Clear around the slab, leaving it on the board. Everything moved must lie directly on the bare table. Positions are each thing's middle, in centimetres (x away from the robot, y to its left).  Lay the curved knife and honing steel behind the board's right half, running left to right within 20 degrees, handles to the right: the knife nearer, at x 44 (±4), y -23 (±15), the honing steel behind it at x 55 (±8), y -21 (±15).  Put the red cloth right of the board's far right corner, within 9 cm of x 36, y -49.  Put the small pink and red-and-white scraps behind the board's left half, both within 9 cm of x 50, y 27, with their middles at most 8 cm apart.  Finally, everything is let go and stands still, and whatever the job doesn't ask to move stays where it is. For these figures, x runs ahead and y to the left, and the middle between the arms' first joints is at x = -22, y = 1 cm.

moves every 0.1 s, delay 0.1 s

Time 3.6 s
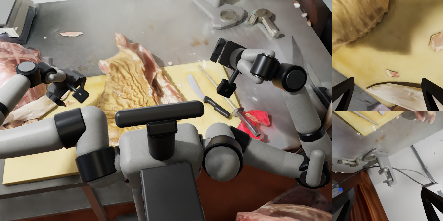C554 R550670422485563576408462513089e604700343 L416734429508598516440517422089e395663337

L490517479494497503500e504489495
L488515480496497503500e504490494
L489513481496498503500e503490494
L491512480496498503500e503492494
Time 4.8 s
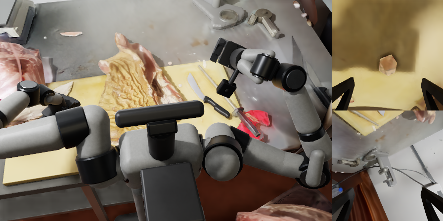C554 R550670422485563576408462513089e604700343 L410748409501600500445500417089e398656332

hold
L502500501
L502501500
L502501500
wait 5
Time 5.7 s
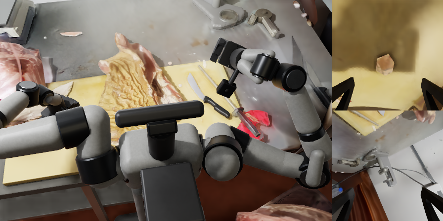C554 R550670422485563576408462513089e604700343 L409748409500600500445500417089e399655332

L501503500500500501460
L502506500500500501460
L502506500500500500474
L504506501500500499495
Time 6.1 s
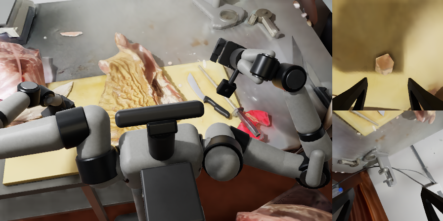C554 R550670422485563576408462513089e604700343 L409749410499600501445500417046e398656332

L504508500
L503508500
L502508500
L502508501
